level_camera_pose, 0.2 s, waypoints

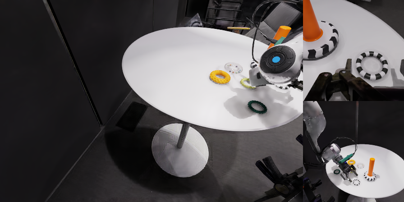R 559 378 479, 71 53 45, 54 0 -84, 77. Camera 415, 1 73 69, 100 -1 0
R640595370571553545554500416077

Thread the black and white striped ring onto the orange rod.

R640596370572553545553500415077
